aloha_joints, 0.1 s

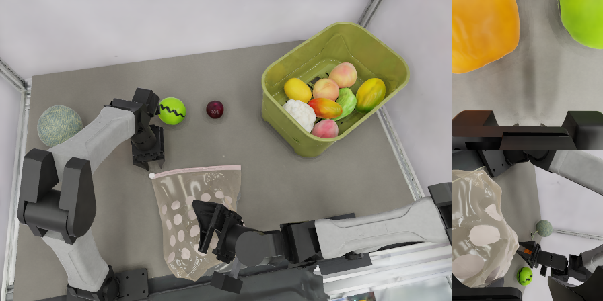R joints 87 70 31 11 24 -78, 127 29 155, 45 78 -43, 21 37 90, 72. L joints -23 116 81 -53 0 -20, 302 158 22, 2 -1 -100, -6 -100 1, 36. Camera -10 10 826, 37 -8 -92, -19 -98 1
[-0.401, 2.023, 1.406, -0.928, 0.003, -0.350, 0.48, 1.512, 1.220, 0.539, 0.196, 0.415, -1.358, 0.97]

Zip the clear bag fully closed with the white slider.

[-0.395, 2.009, 1.358, -0.929, -0.003, -0.344, 0.49, 1.513, 1.226, 0.503, 0.178, 0.403, -1.349, 1.00]
